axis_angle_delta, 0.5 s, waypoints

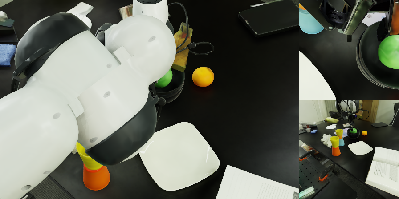R 708 170 150, 16 9 -98, 86 48 18, 43. Camera 103 -364 958, 50 45 -74, 67 -74 0

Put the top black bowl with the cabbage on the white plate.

position: 0.9 0.3 -5.3; rotation: -0.34 -0.87 0.36 0.4; gripper: 4.4
